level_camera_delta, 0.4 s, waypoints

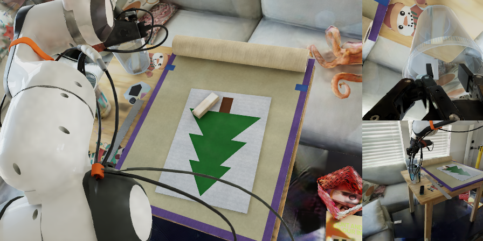R -303 588 695, -6 91 42, -99 0 -13, 40. Camera 724, -19 82 54, 97 22 0

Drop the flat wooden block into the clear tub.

R508457445498501500499
